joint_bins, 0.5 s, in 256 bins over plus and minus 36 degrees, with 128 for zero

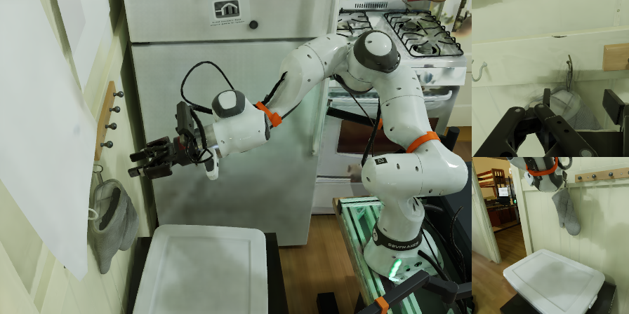R joints 87 -60 -86 -123 -153 158 -77, 696 -51 695, 97 9 -23, 5 -99 -14, 64. Camera 508 821 1460, -6 -76 -65, -100 8 0

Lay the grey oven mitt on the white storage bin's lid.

153 112 116 150 126 125 114 104
